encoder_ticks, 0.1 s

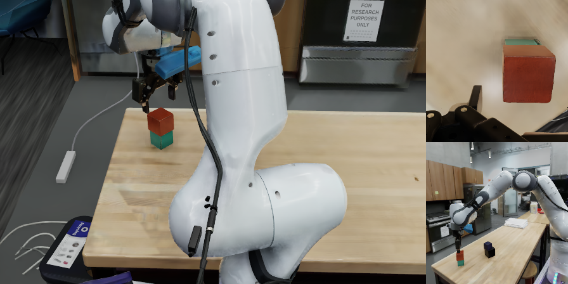R joints 25 27 1 -102 -2 133 -27, 593 294 118, 2 0 -100, -81 59 -1, 88. Camera -549 -15 844, 80 12 -58, 15 -99 0
2336,2358,2063,882,2029,3559,1743,88

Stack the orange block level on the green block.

2335,2306,2065,908,2034,3469,1741,88
